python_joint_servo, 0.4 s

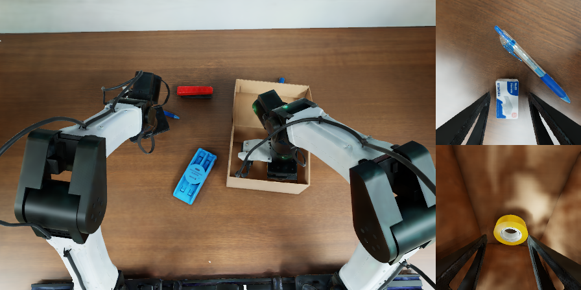R joints 22 110 69 -55 5 -60, 294 -142 38, -7 -11 -99, 99 -12 -5, 66. L joints -10 117 70 -26 -10 -29, 422 205 14, 31 12 -94, 36 -93 0, 57. Camera 70 29 791, 35 -2 -94, -2 -100 1
right.servo_j([0.384, 1.928, 1.206, -0.953, 0.083, -1.051])
right.gripper.move(0.066)
left.servo_j([-0.176, 2.044, 1.223, -0.446, -0.181, -0.506])
left.gripper.move(0.057)

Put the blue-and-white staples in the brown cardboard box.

right.servo_j([0.358, 1.782, 1.510, -1.324, 0.058, -1.066])
left.servo_j([-0.175, 2.045, 1.215, -0.445, -0.176, -0.506])
left.gripper.move(0.056)
